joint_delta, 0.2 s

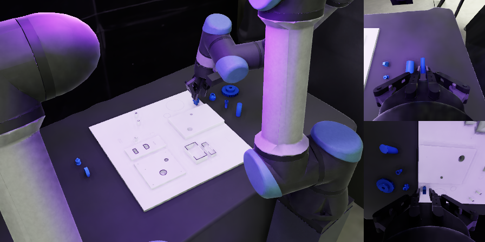R joints -200 -78 132 -158 -86 164, 494 -276 64, 25 -2 -97, 7 100 0, 27. L joints -187 -61 91 -92 -90 180, 527 321 88, -48 6 -88, 13 99 0, 13. Camera -272 427 835, 59 -48 -65, -63 -77 0

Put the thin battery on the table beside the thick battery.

R500500500500500500501 L500544532424500500487
